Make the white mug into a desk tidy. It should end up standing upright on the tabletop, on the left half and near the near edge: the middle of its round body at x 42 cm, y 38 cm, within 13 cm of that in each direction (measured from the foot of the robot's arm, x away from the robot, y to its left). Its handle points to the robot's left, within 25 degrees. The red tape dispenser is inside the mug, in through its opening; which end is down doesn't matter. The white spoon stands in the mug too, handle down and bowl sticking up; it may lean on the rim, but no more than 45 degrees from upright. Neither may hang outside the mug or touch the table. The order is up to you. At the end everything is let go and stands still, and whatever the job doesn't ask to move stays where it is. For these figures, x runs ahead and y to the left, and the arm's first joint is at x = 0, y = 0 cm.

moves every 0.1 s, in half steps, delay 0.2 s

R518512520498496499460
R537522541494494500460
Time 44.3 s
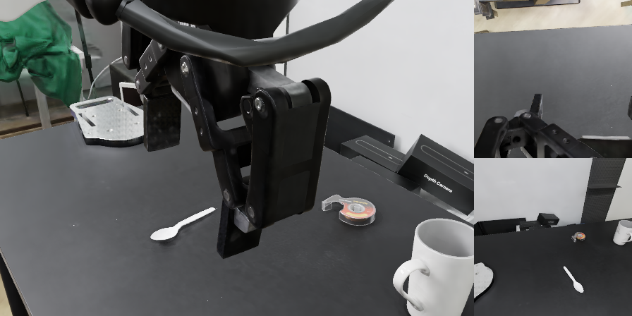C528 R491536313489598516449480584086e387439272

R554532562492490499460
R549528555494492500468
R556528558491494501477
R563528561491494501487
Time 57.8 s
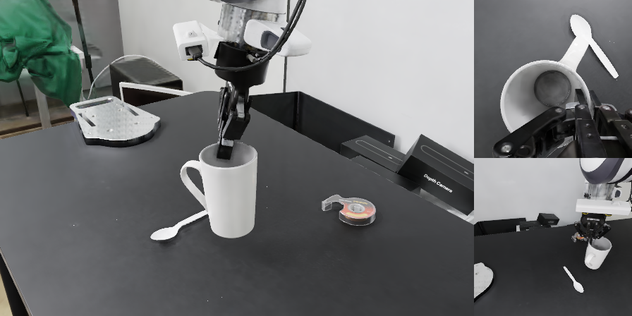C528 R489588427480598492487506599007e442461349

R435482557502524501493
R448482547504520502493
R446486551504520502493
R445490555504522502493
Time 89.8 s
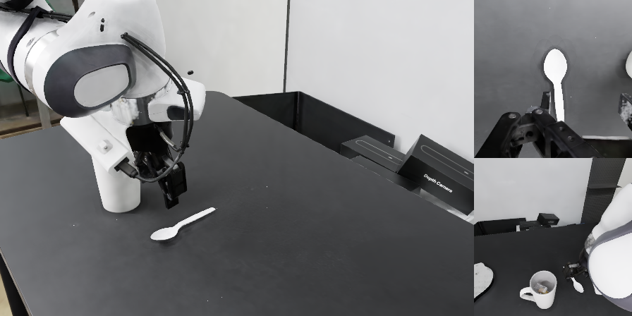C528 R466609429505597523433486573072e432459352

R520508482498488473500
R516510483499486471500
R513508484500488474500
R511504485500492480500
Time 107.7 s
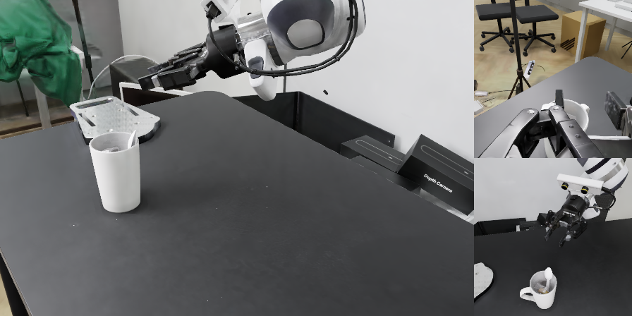C528 R459565450407535513514498599048e465488352

R493498497
R496498498
hold
hold
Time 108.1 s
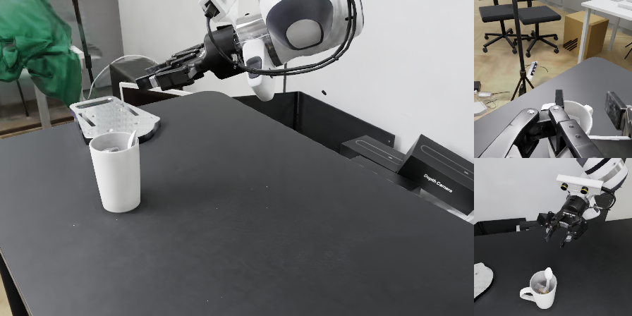C528 R458565450407534512513500599048e465488352

hold
hold
hold
hold
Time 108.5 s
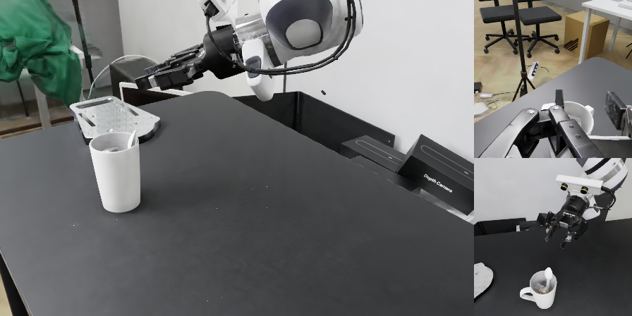C528 R458565450407534512513500599048e465488352

hold
hold
hold
hold
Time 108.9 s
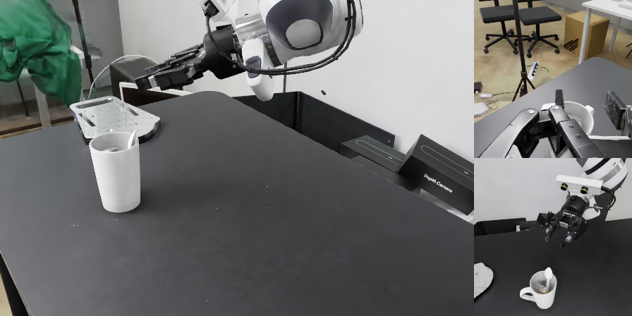C528 R458565450407534512513500599048e465488352

hold
hold
hold
hold
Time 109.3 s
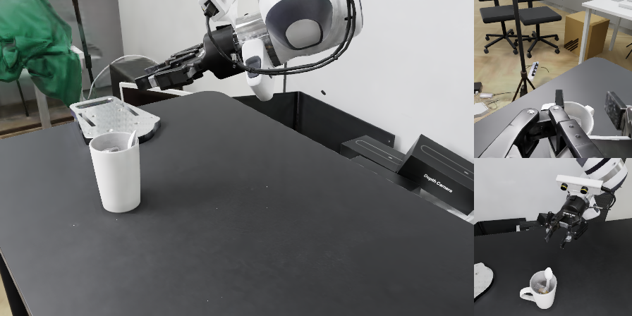C528 R458565450407534512513500599048e465488352

done
